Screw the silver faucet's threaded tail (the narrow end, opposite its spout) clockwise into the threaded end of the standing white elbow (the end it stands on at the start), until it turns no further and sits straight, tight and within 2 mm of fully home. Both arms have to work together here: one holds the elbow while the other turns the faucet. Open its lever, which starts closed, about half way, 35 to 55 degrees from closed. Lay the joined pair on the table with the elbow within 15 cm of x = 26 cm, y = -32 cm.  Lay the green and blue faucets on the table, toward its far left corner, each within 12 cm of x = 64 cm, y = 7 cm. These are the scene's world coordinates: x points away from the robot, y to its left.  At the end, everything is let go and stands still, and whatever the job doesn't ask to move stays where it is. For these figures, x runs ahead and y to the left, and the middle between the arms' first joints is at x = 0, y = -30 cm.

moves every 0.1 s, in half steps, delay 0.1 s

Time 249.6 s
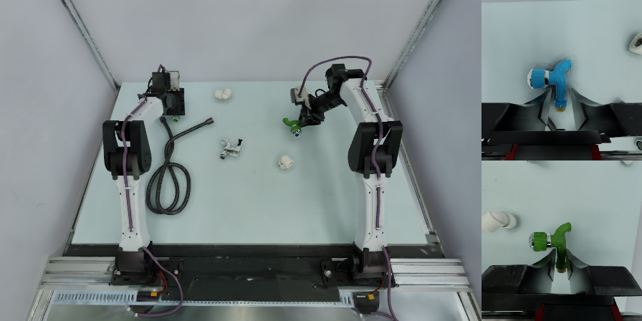C559 R548696406430571507496487599021 L432710436503573569600499497042

R412466452498496499490
R409482455
R414496465501498498490
R420504472
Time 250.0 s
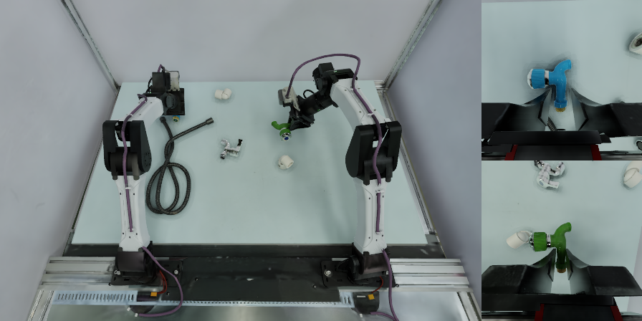C559 R536691398429571502493490599021 L432710436503573569600499497042

R424510477505500496490
R426514478506502497490
R441528486509502496490
R459540496509504496490
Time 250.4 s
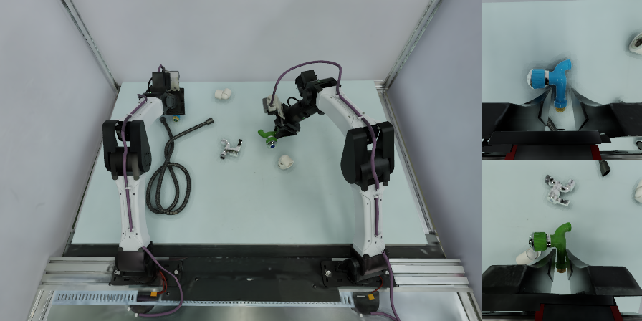C559 R524694391429570499490492599021 L432710436503573569600499497042

R478548511510504494490
R492548519510506494490
R496542520510504494490
R496534516508504493490
